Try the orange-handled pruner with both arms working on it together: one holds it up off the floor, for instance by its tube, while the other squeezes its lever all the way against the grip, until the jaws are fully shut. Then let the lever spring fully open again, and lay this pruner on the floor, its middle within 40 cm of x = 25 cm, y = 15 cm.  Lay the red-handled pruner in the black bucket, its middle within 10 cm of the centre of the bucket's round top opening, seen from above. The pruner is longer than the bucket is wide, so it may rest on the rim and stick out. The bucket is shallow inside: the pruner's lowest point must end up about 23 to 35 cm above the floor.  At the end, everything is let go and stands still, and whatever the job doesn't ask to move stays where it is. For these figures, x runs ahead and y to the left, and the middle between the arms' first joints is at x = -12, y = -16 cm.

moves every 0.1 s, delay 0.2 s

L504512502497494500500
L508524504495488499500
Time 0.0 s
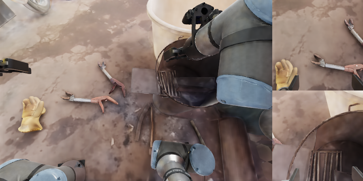C562 R549590331494588547599498516088 L403592308494590544599500514088

L514545508491477498488
L520563510487469496488
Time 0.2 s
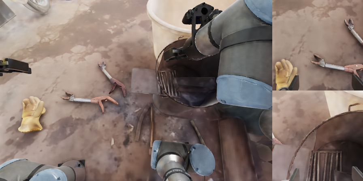C562 R549590331494588547599498516088 L404593308493590543599500516088

L525577513485461494480
L528587514483457493480
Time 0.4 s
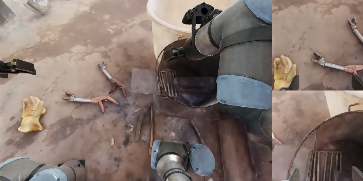C562 R549590331494588547599498516088 L405599309491592538597499526088

L530593515483454491486
L531596515483453489487
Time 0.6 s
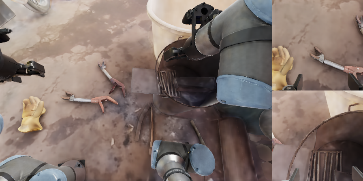C562 R549590331494588547599498516088 L409609311488595530591499542076

L533597515484452487494
L534597516484452485500
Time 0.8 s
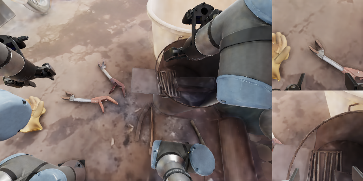C562 R549590331494588547599498516088 L412620313487597520581499559068

L533595516486452483500
L532592516487452481500
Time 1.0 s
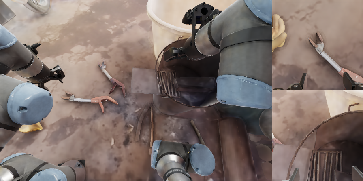C562 R549590331494588547599498516088 L416632315489599511568499573063

L532591516489453479500
L532590516491453478500
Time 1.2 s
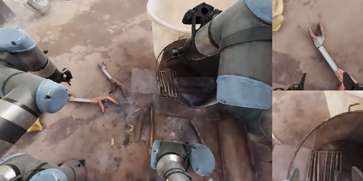C562 R549590331494588547599498516088 L420643317495600504552499586063

L529587514494460481500
L526585511496468485500
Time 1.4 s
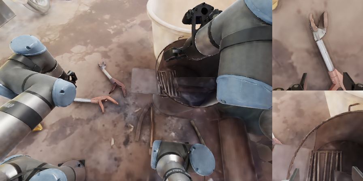C562 R549590331494588547599498516088 L424654319503600500534499594063

L520573507497478490500
L515562503498486493500
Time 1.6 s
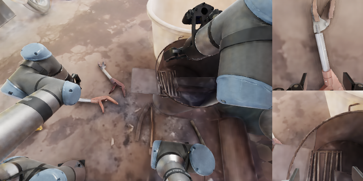C562 R549590331494588547599498516088 L428664321512599499517499598063

L509543501499492496500
L505527500500496498500
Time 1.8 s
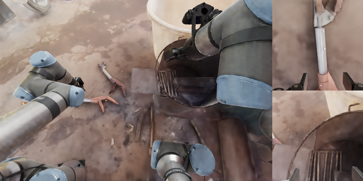C562 R549590331494588547599498516088 L430673322516599499509500600063

L502515500
L501507500
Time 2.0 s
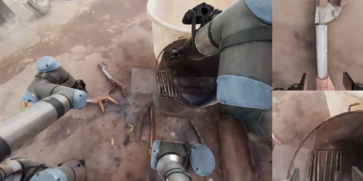C562 R549590331494588547599498516088 L431678322517599499506500600063

L501503500
hold
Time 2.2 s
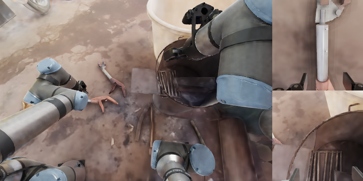C562 R549590331494588547599498516088 L431680322517598499505500600063

hold
hold
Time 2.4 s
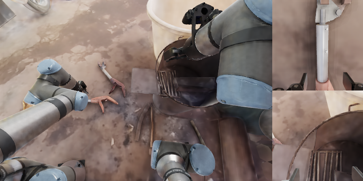C562 R549590331494588547599498516088 L431680322517598499505500600063

hold
hold
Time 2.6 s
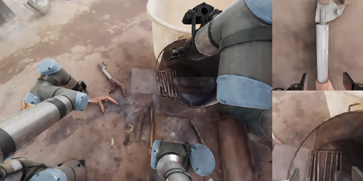C562 R549590331494588547599498516088 L432680322517598499505500600063

L501504499
L501508499
L502512499
L502514499
L502515499
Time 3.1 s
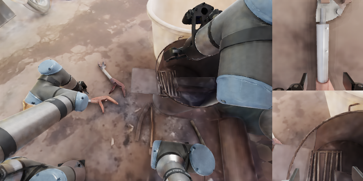C562 R549590331494588547599498516088 L432681322517598499505500600063

L502516499499500500500
L503516500
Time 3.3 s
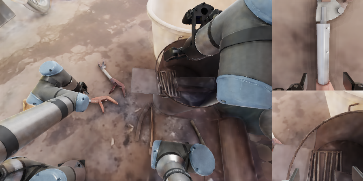C562 R549590331494588547599498516088 L432683322517598499505500600063

L503516500
L503516500
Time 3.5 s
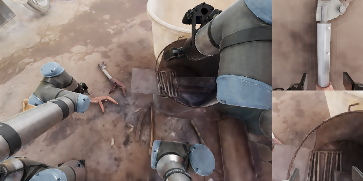C562 R549590331494588547599498516088 L432685322517598499505500600063

L502513500
L501509499
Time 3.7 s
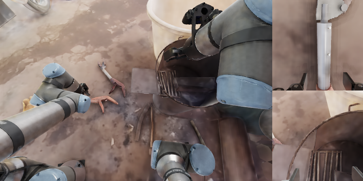C562 R549590331494588547599498516088 L433687322517598499505500600063

L501505500
L500503500
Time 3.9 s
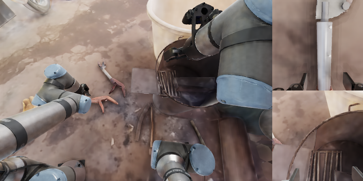C562 R549590331494588547599498516088 L433688322517598499505501600063

hold
hold
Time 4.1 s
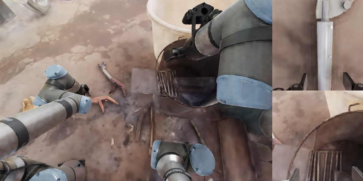C562 R549590331494588547599498516088 L433689322517598499505501600063

hold
hold
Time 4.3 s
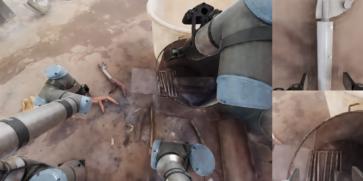C562 R549590331494588547599498516088 L433689322517598499505501600063

hold
R486501503498504500500 L500499500500500500460
R472501505496508499500 L500499500500500500460
R448503510492514499500 L500499500500500500460
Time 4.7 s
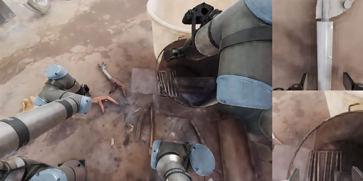C562 R549590331494588546599498515088 L433689322517598499505501600063

R429504514489519499500
R412507517486524500500 L500499500500500500460
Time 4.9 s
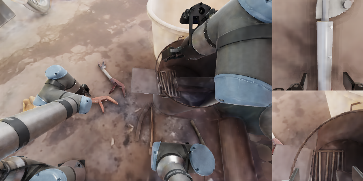C562 R545590331496589544599498512088 L433689322517598498505501600050

R401510518485527500500 L500499500500500500464
R395513520484528501500 L500500500500500500477
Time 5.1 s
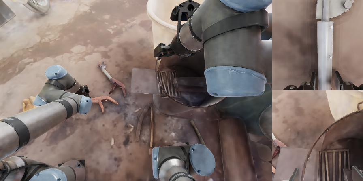C562 R536591333500592540600499503088 L433689321517598498505501600023

R392516520484529502500 L500500500500500500477
R391520521484529503500 L499487501500500500478
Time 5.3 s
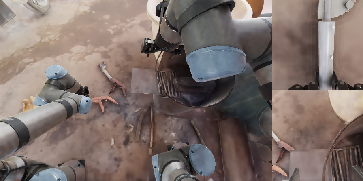C562 R524592335504594533600499492088 L433689321517598498505501600022

R391524521484529504500 L498475502
R392529522484529505500 L489456509500498500490
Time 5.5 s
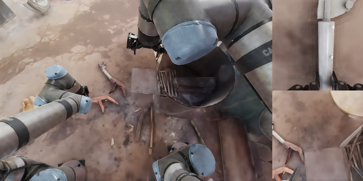C562 R511594338506596526598499480088 L433689321517598498505501600022

R393532522484528506500 L480442516500495500490
R394536523484528507500 L463441528500490501490
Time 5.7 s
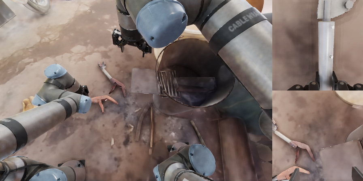C562 R498597341507598519595499468088 L433685322517598498505501600022

R395538523484528508500 L448444538500486501490
R396540524485528510500 L435450545501482501490
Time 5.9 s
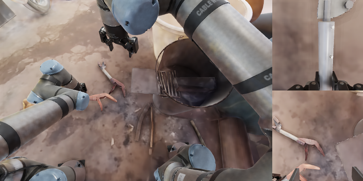C562 R486600343506599511590499457088 L430678324517598498503501600022

R397542524485528511500 L427454550501479501490
R397542525486528512500 L422460551500478501490
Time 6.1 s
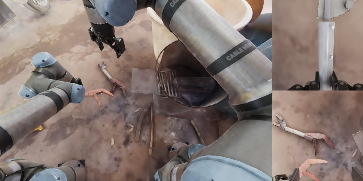C562 R473605346504600504585499447088 L424671329517599500497501600022

R397543525486528513500 L419463551500477500490
R397542526486528514500 L419468549500477500490
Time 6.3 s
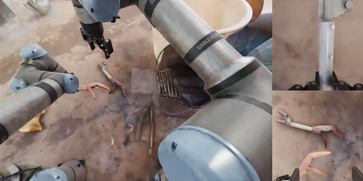C562 R461610349499600498578500438088 L415666335517599502488500599022

R397542527486528515500 L420472546500478499490
R398543527487527516500 L431478539500481499490
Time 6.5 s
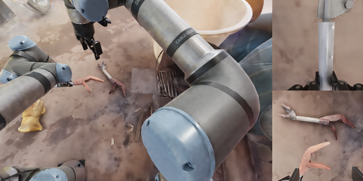C562 R448615352493599493570500429088 L405662341516599503478500598022

R398544526488527517500 L442483532500484499490
R405550522490524516500 L460490522500489499490
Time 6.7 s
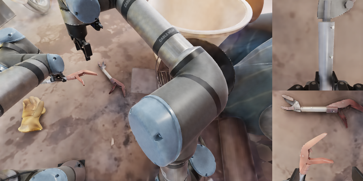C562 R436620356485598488561500421088 L396658347516599505470500595022

R411555518492521515500 L475494513500493499490
R430554511494515511500 L486498507500496500490
